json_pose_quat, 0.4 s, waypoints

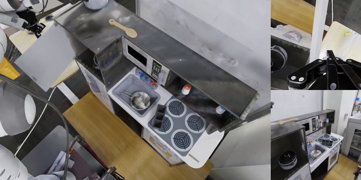R 425 484 345, -3 6 -100, -35 94 6, 0. Camera 272 -244 952, 34 29 -89, 65 -76 0
{"arm": {"position": [0.425, 0.484, 0.345], "rotation": [0.009, 0.176, -0.984, -0.030], "gripper": 0.000}}

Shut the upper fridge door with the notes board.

{"arm": {"position": [0.428, 0.485, 0.343], "rotation": [0.007, 0.173, -0.984, -0.033]}}
